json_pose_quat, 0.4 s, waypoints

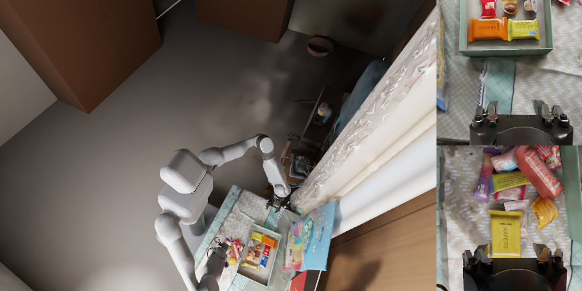R 289 -167 43, 4 0 -100, 100 -4 4, 74. L 461 301 130, 0 -20 -98, -100 -8 2, 56. Camera 367 -347 1858, -25 47 -84, 88 47 0
{"right": {"position": [0.289, -0.167, 0.043], "rotation": [0.016, 0.721, 0.693, 0.014], "gripper": 0.074}, "left": {"position": [0.461, 0.301, 0.130], "rotation": [0.074, 0.732, -0.674, 0.067], "gripper": 0.056}}

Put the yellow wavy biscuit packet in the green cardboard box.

{"right": {"position": [0.280, -0.170, 0.023], "rotation": [0.035, 0.719, 0.693, 0.030], "gripper": 0.066}, "left": {"rotation": [0.075, 0.732, -0.674, 0.067], "gripper": 0.057}}
